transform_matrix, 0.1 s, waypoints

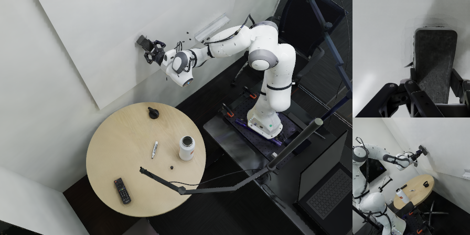R 663 326 475, 100 1 -1, -1 87 -50, 48. Camera -226 870 1582, 35 -30 -89, -65 -76 0
matrix: -0.002 -0.014 1.000 0.663 -0.500 0.866 0.011 0.326 -0.866 -0.499 -0.008 0.475; gripper: 0.048

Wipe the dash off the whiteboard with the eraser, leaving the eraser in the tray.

matrix: 0.000 -0.012 1.000 0.694 -0.501 0.865 0.011 0.324 -0.865 -0.501 -0.006 0.475; gripper: 0.008
